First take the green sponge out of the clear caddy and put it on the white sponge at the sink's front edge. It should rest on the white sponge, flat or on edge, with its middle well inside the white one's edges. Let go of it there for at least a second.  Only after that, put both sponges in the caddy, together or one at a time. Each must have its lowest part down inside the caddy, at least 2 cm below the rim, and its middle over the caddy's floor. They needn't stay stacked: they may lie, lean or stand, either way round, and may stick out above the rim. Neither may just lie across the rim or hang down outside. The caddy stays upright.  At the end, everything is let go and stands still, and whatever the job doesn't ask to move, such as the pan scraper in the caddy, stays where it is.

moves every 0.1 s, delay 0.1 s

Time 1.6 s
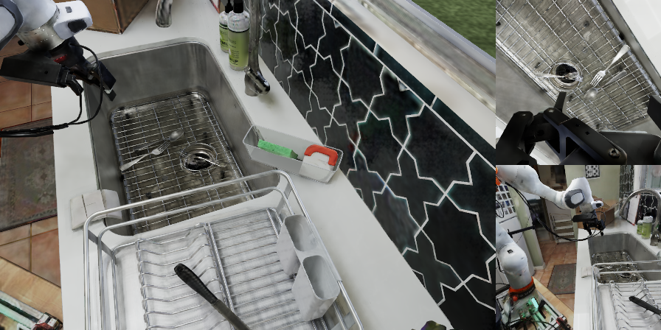C550 R416637417518597516407512535088e330545316

R539491493500500502500
R540491493500500503500
R545490491
R538492493
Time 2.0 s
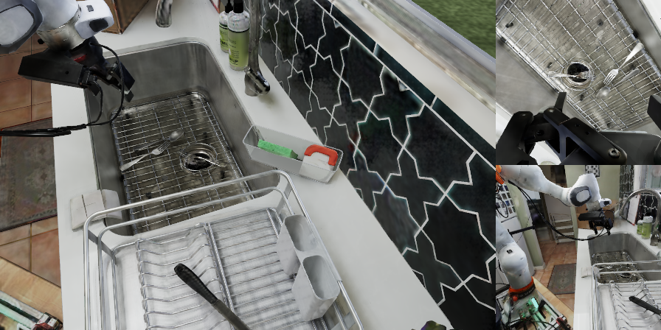C550 R427634413517597516407510536088e333545319

R540492493501500502500
R542493494
R546493492501500503500
R539494493
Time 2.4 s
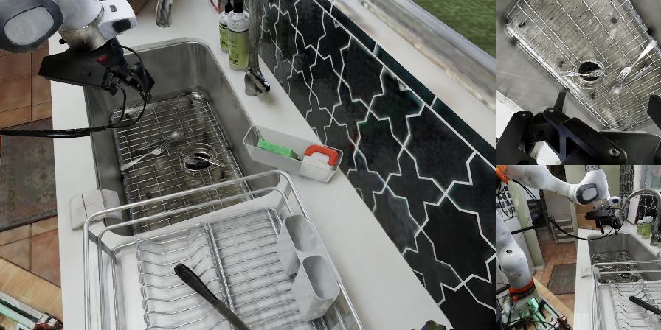C550 R438632410516597517408509538088e337545323

R541494493
R543495494500500502500
R548494493
R540496494
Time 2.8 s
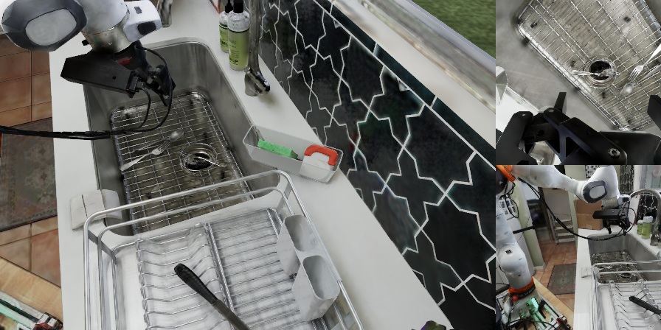C550 R449631407515597517408507539088e342546328

R542497493500500502500
R544497493
R549497492501500502500
R542497494
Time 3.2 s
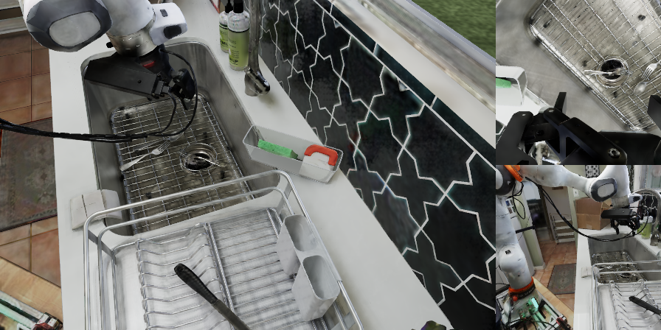C550 R461631403514597518409506540088e348548334

R543499494
R545500494501499502500
R549499492
R542499494
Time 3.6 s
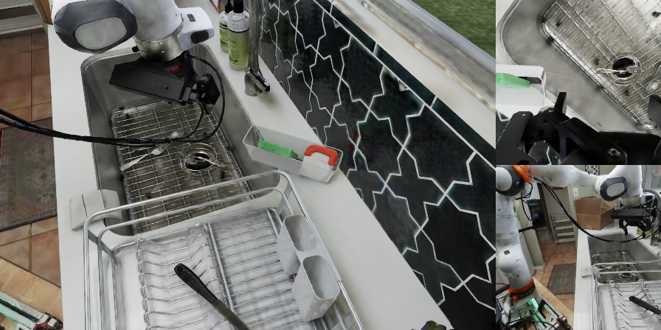C550 R472631400513597518409505542088e354551339

R544500493500499502500
R545501494
R550502493501499502500
R543502494
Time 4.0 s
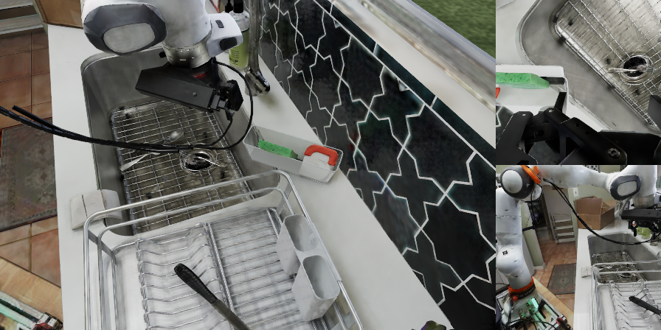C550 R483631397512598519410503543088e362555344

R545503494
R547504494501499501500
R549503494
R543503495
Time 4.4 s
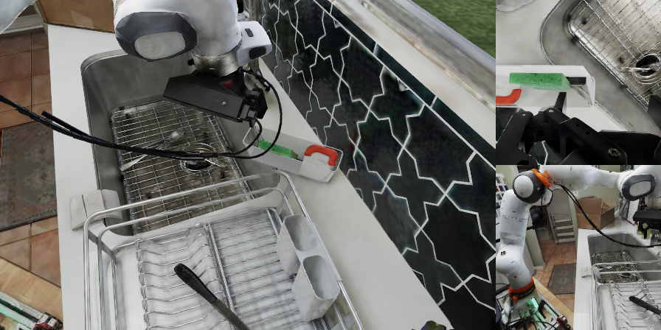C550 R495633393511598519410502544088e371562348

R540504497501499501500
R535503499
R531502501
R527501501
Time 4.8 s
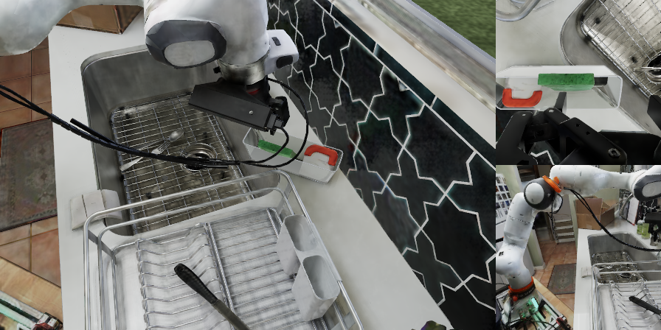C550 R505635390511598518411501545088e381569350

R523500501
R520499502
R517499502
R515499502
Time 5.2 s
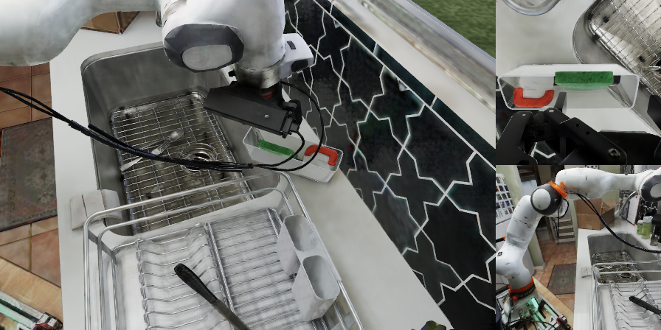C550 R510636389510598518411501545088e386575350

R514499501
R514499501502498501500
R512498502502498501500
R509498503
